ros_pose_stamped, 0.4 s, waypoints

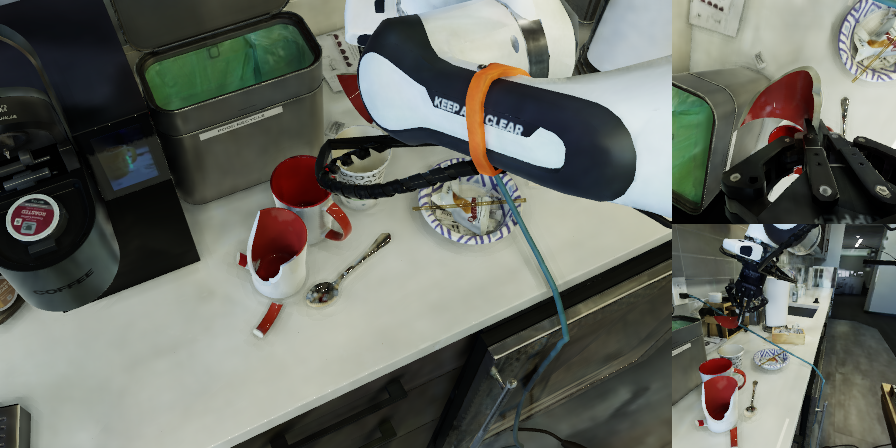R 640 65 230, 28 9 -95, -90 -33 -30, 7. Camera 144 327 869, 49 -19 -85, -37 -93 0
pose: {position: {x: 0.6403, y: 0.0646, z: 0.2299}, orientation: {x: -0.811, y: 0.566, z: -0.092, w: 0.119}}
gripper: {position: 0.0072}

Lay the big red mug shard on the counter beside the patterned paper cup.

pose: {position: {x: 0.6976, y: -0.0019, z: 0.2044}, orientation: {x: -0.823, y: 0.536, z: -0.083, w: 0.166}}
gripper: {position: 0.0000}
